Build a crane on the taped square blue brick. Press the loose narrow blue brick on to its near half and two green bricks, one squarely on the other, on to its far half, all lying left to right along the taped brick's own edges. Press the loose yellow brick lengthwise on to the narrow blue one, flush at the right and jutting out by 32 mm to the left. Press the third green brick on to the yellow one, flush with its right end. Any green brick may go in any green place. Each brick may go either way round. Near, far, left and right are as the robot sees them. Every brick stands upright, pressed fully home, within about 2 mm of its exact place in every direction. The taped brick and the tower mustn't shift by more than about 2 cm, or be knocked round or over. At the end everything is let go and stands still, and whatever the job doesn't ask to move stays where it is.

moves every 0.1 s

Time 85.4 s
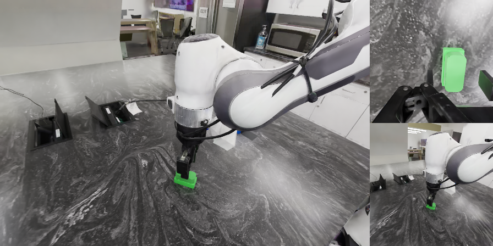C535 R507609335500600497467498406063e621507321

R494499499503503499500
R494499499503503499500
R495500500503502499500
R498500501
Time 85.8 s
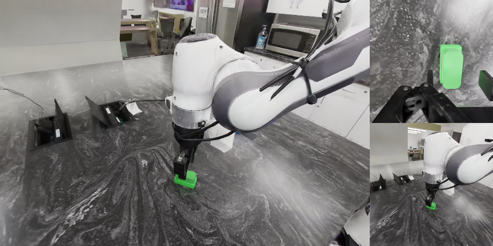C535 R506609334500600499465499406063e620507321

hold
R501500502
R501499501
R501499501
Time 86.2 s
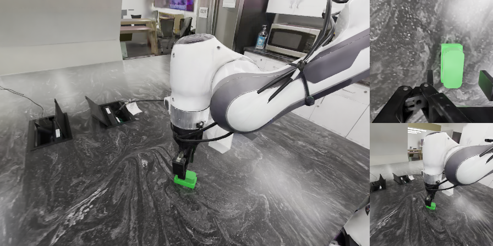C535 R505609335500600500465500406063e619508321

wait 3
R501509500
R501517500
R500517500
R500520500
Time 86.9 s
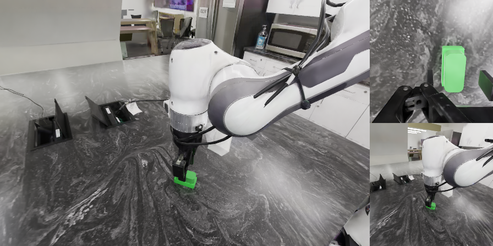C535 R506612335502600500465501406063e618509321

R499520500
R500519500
R501517500
R501513500
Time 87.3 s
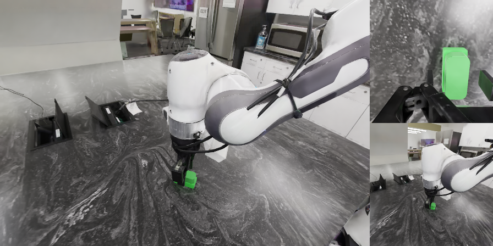C535 R505617335502600500465501406063e616510322

R501511500
R501510500
R502511500
R502513500
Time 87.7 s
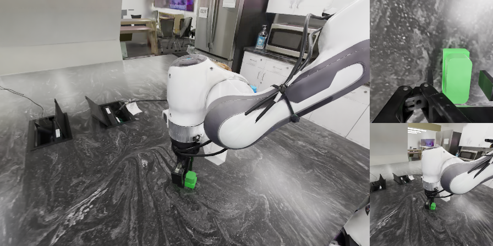C535 R505619334502600500465501406063e615510322

R502511500
R502508500
R502505500
R501504500
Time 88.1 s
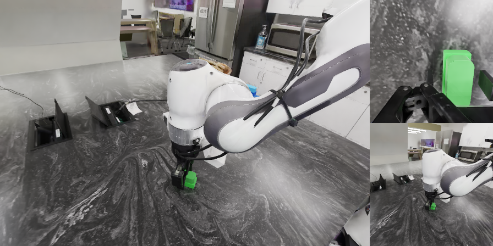C535 R505621334502600500465500406063e615511322

R502503500
R503501500
R503499501
R503497501
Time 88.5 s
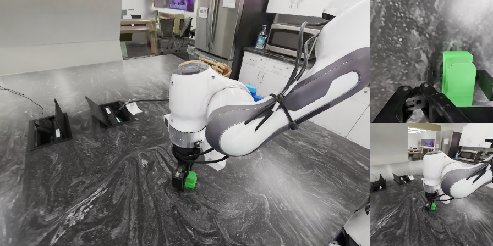C535 R505622334501600500465500406063e615511322

R502496501
R502496501
R502497501
R502499501
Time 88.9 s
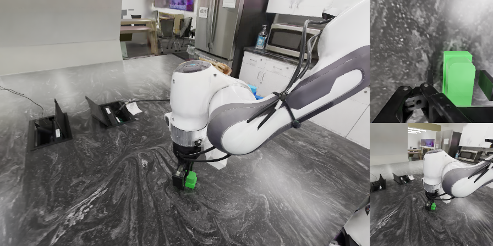C535 R505621334500600500465500406063e616510322

hold
hold
hold
hold
hold
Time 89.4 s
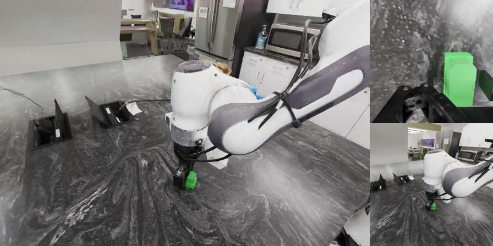C535 R506621335500600500465500406063e616510322

R499500499499499500460
R499500499499499500460
R499500500499499500460
R499500500499499500460
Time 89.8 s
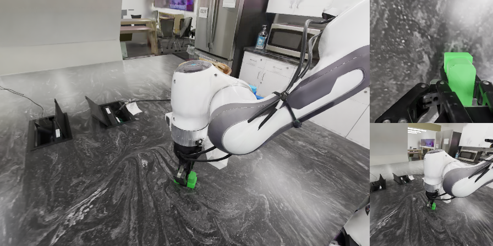C535 R506621335500600500465500406031e616510322

R499500499499499500468
R499500499499499500468
R499500499499499500468
hold
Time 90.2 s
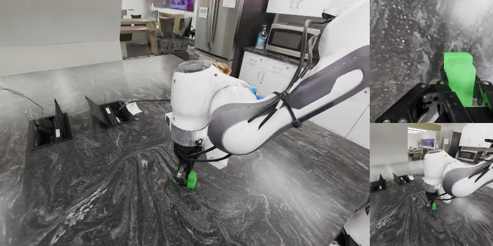C535 R506621335500600500465500406031e616510322

hold
hold
hold
R501488501499498500490
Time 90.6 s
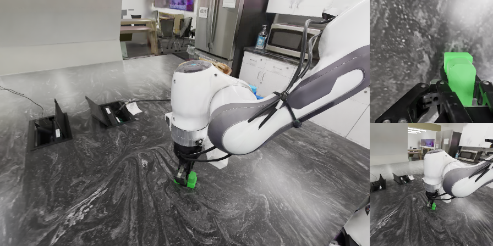C535 R506621335500600500466500406031e617510322

R502475503499496500490
R513462515499491500490
R524452526499486500490
R531456532499485500490
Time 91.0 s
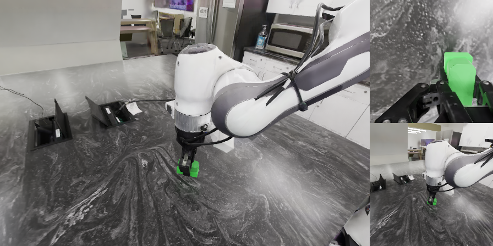C535 R508612340500600500476500403031e621507322

R536464533499485500490
R538474530499486500490
R530486519499491499490
R530488518499491499490
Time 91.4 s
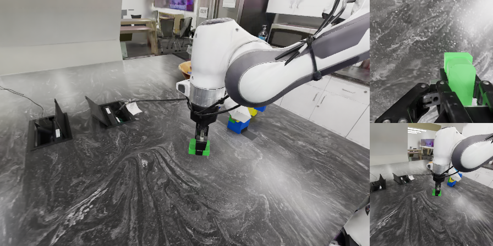C535 R517603350500600500490500400031e629503323

R530488520499490499490
R533485525499488500490
R528487520499491500490
R530485521499491500490
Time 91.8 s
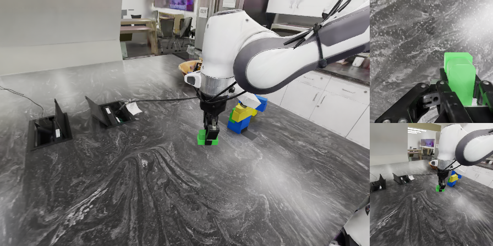C535 R524600358500600501502501400031e634502323

R531484521499490500490
R534482524499488500490
R528486518499491500490
R528485519499491500490
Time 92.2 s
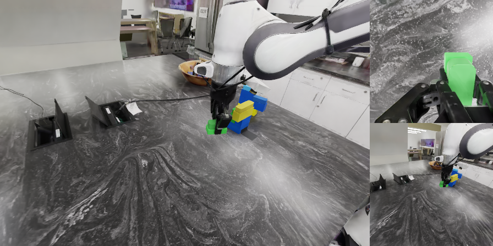C535 R531595367500600501513501401031e640500322

R529485521499490500490
R532483525499488500490
R527487519499492500490
R528486520499491500490
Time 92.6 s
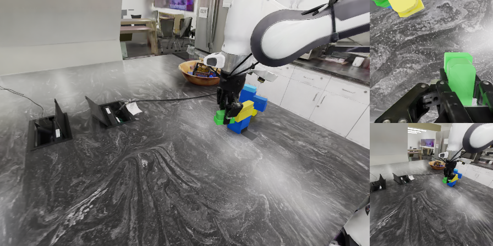C535 R539591375500600501524501403031e644499322

R529485521499490500490
R531483525499488500490
R526486519499491500490
R527486520499491500490
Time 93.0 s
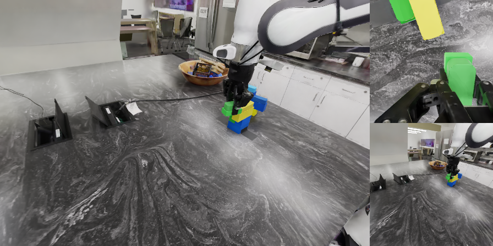C535 R546586382500600500535500406031e648498322

R528485522499490500490
R531484526499488500490
R525486521500491500490
R525487522500491500490
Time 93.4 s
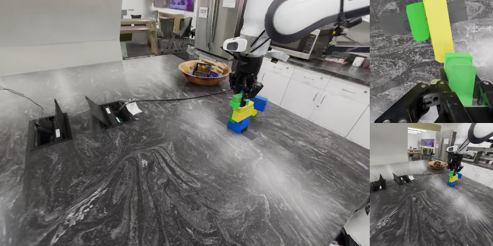C535 R554583390500600500546500411031e651498322

R526488524500490500490
R528489528500489499490
R524491524500491499490
R521497521501492499490
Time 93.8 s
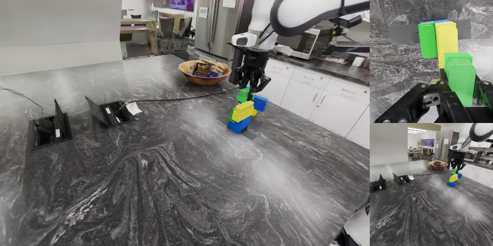C535 R561581397499600499555500416031e653498322

R516503517501493499490
R515507514501493499490
R514509513501494499490
R510508510501496499490
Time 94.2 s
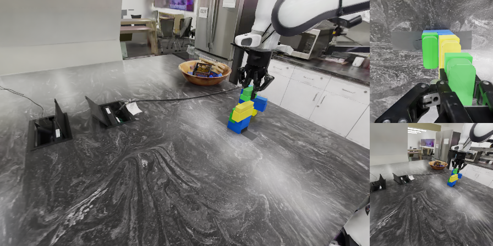C535 R565582401500600498561499421031e654498322

R506510508502498499490
R503511506
R501512505502499499490
R501513505
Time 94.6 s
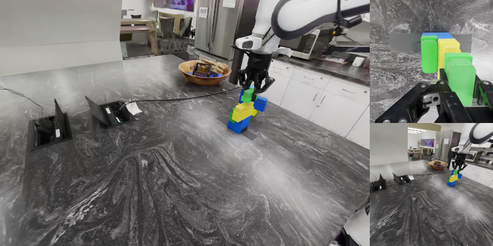C535 R566584401500600498562499422031e654498322

R501513506
R500513506502499499490
R500510506
R500507507
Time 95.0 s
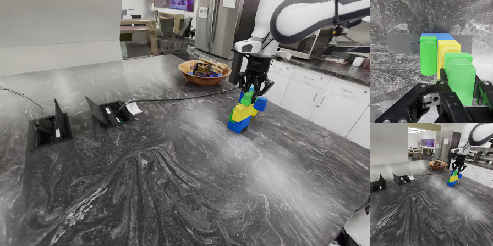C535 R566586401500600498563498422031e654498323

R500505507
R500504507
R500504507
R500504507
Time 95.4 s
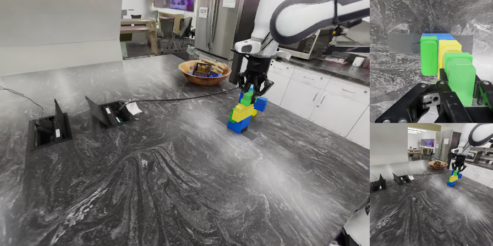C535 R566586401500600498563499422031e654498323

R501504506
R501503505
R501501503
hold
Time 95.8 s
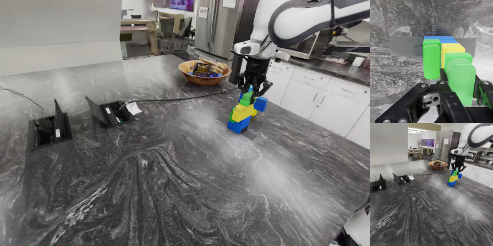C535 R566588403501600499563499422031e653498323

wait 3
R500499499
R501500499
hold
hold
R500502499
R500503499
R501503499
R501503499
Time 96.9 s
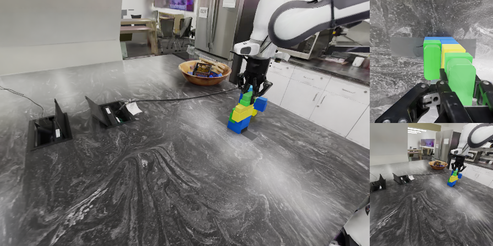C535 R567588403501600500563499423031e653498323

R501505499
R501507499
R501510499
R501511499
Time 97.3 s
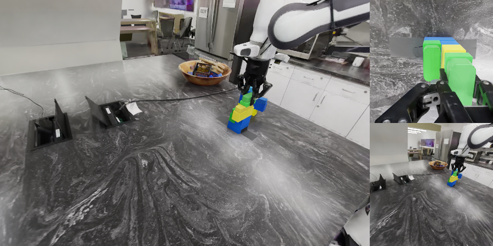C535 R567589403501600500563500423031e653498323

R500512499
R501513499
R501517499
R502521498
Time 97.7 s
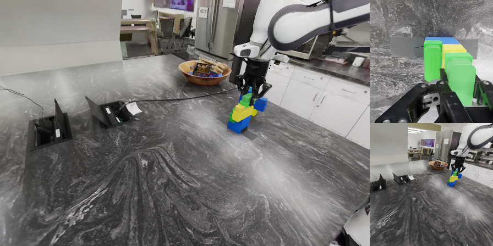C535 R566590403500600500563500423031e653498323

R502520498
R502519498
R502517499
R502515498
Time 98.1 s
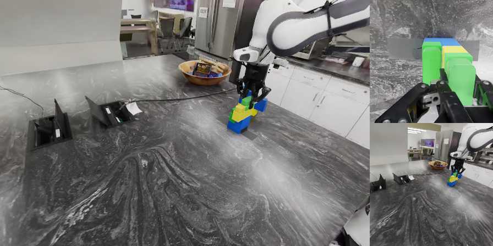C535 R567593403500600500563500423031e653498323

R502518498
R502522498
R502522498
R503526498
R503530497
R503530497
R503534497
R504538497
R503538497
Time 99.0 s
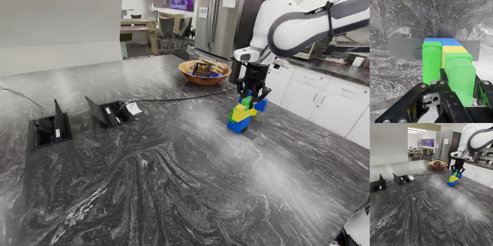C535 R567593403499600501563501423031e653498323

R500500500500500500490
hold
hold
hold
R500500500500500500531
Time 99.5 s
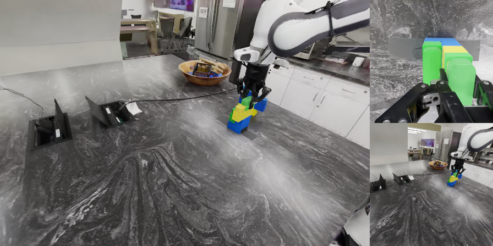C535 R567593403499600501563501423031e653498323

R500500500500500500531
R500501500500500500531
R500501500500500500524
R500501500500500500511
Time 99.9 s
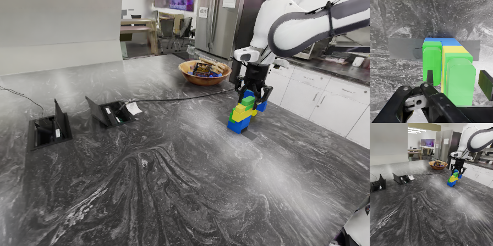C535 R567593403499600501563501423063e653498323

hold
hold
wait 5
R500490500500500500525
R500480500500500500525
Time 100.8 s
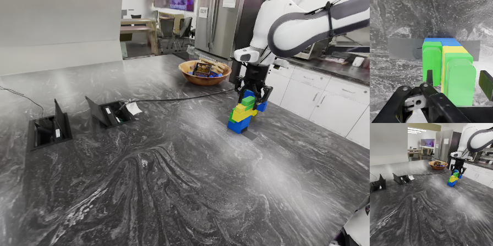C535 R567593403499600501563501423070e653498323

R501466499500500500524
R502454497499500499510
R505450493
R507451489
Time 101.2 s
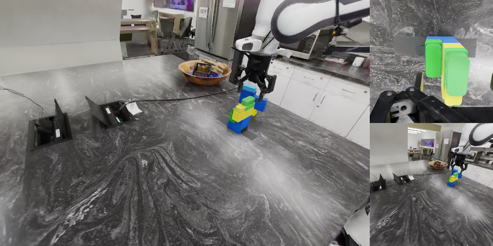C535 R567583403499600501563501423087e655498322

R507459487
R507466486
R505476488
R503484491
